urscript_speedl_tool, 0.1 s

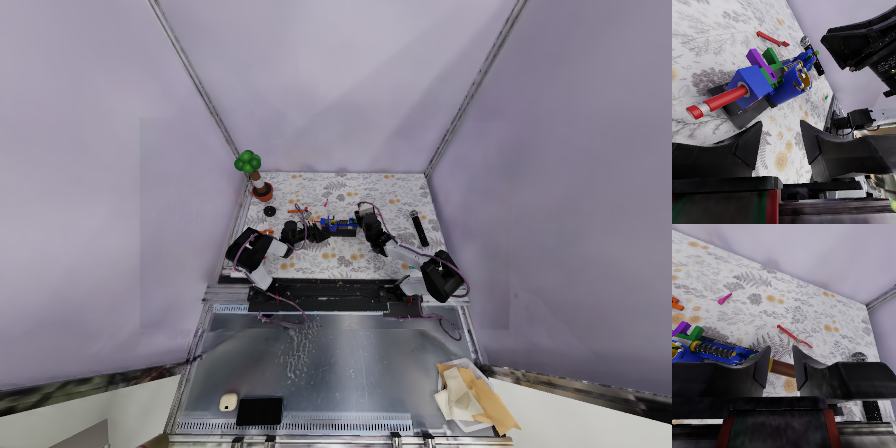R 140 814 528, -12 27 95, 95 -24 18, 38. L -55 896 457, 85 23 48, 49 -70 -53, 60. Camera 972, 0 87 50, 100 0 0

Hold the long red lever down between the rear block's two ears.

speedl(in_tool([-0.041, 0.077, 0.027, 0.34, -0.35, -0.42]), a=5) # right
rq_move(116) # right
speedl(in_tool([0.000, 0.000, 0.000, 0.00, 0.00, 0.00]), a=5) # left
rq_move(80) # left
